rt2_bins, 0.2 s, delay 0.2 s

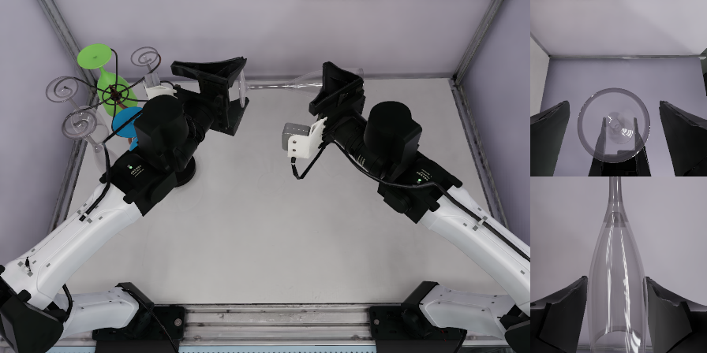R 323 -89 429, 81 59 -2, 1 2 100, 53. L 328 65 425, 93 -37 -3, 2 -2 100, 90. Camera -184 2 958, 51 2 -86, 0 -100 -3

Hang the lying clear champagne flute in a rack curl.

0 128 128 128 128 128 128 137 128 128 128 128 128 128 1
